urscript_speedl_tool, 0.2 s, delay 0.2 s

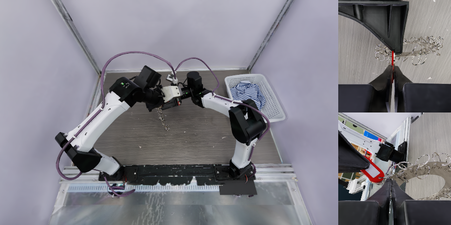R -45 633 393, -95 6 -29, -12 82 56, 2. L -63 587 376, 45 83 34, 26 24 -93, 3. Camera 856, -2 87 49, 100 3 0

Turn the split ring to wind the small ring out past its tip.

speedl(in_tool([0.000, 0.000, 0.000, 0.00, 0.00, 0.00]), a=5) # right
rq_move(255) # right
speedl(in_tool([0.005, 0.006, 0.010, 0.01, 0.00, 0.22]), a=5) # left
rq_move(255) # left
